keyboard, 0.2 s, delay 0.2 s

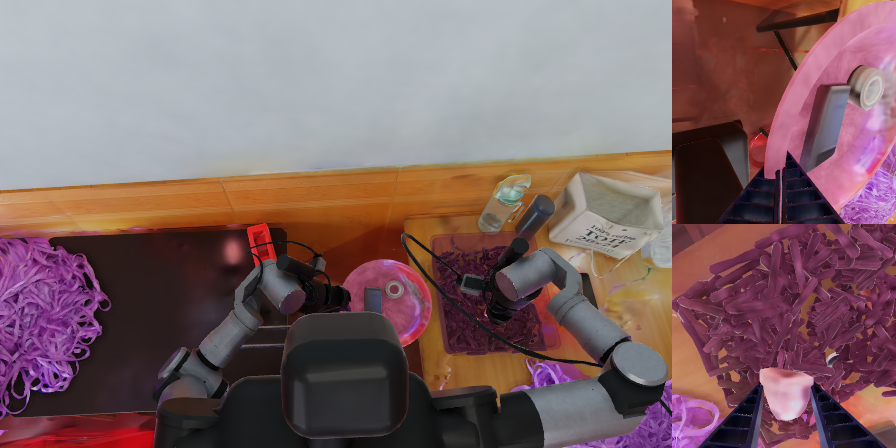R 396 1220 324, -5 100 2, 35 0 94, 41. L 30 1249 329, 56 83 8, 82 -56 11, 4. Camera 1331, 0 91 42, 100 0 0

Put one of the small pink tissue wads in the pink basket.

R> r1 w1 x41 L> x4
